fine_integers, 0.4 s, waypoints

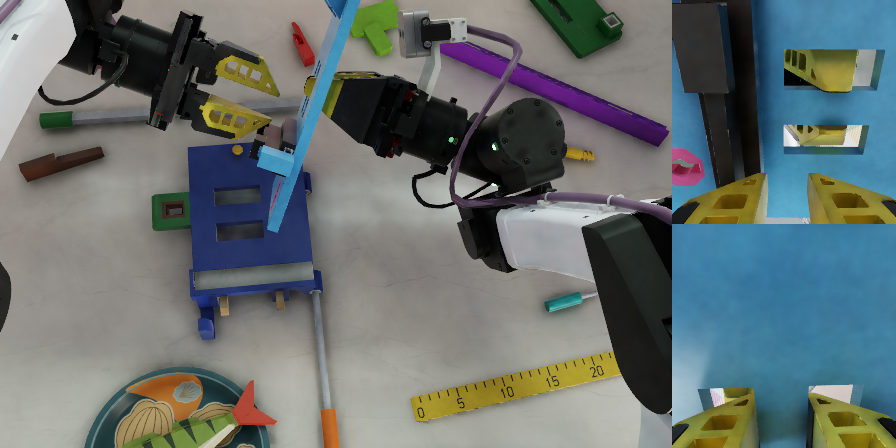R 417 -18 225, 27 94 22, 63 0 -78, 21. L 390 30 243, -26 -93 -24, 73 -35 58, 20. Camera 3 2 859, 40 -5 -91, -3 -100 4
41668,-1809,22520,-13717,-2595,-7774,2095,39049,2995,24280,17988,6123,-8331,1965

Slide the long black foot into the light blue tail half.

41581,-1810,22719,-13659,-2713,-7818,0,39011,3001,24690,18020,6016,-8184,2027
